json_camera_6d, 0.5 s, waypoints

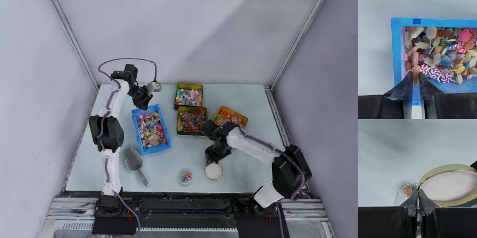R 142 202 904, 1 57 82, 51 70 -49, 1. L -171 -62 1012, 49 36 80, 36 75 -55, 7. Camera 951, 0 -56 -83
{"right": {"position": [0.142, 0.202, 0.904], "rotation": [0.859, -0.424, 0.289, 0.513, 0.702, -0.494], "gripper": 0.001}, "left": {"position": [-0.171, -0.062, 1.012], "rotation": [0.796, -0.555, -0.241, 0.356, 0.752, -0.555], "gripper": 0.007}}

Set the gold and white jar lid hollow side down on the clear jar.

{"right": {"position": [0.176, 0.188, 0.883], "rotation": [0.770, -0.573, 0.279, 0.634, 0.639, -0.435], "gripper": 0.000}, "left": {"position": [-0.135, -0.022, 0.977], "rotation": [0.795, -0.572, -0.205, 0.396, 0.743, -0.539], "gripper": 0.000}}
